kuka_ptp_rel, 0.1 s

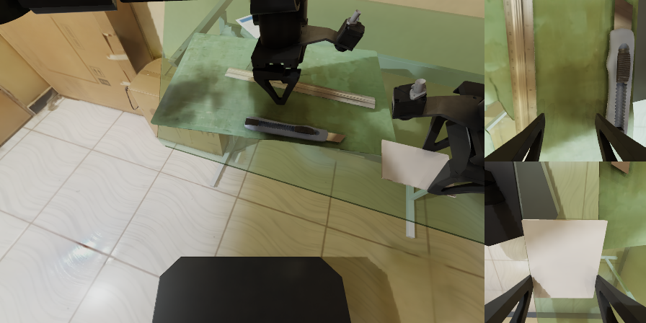R joints -112 63 117 -139 -91 0 78, 353 -229 62, -1 0 -100, 95 -30 0, 65. L joints 91 -14 -97 86 87 -34 -71, 522 -46 44, -5 -20 -98, -96 27 0, 53. Torso joints 180. Base. Camera 218 26 312, 50 0 -87, 0 -100 0

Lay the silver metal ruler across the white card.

R: GRIP(54.4)
L: PTP_REL {A1 1.24, A2 2.04, A3 -2.40, A4 -3.38, A5 1.11, A6 -0.96, A7 0.34}
L: GRIP(54.5)
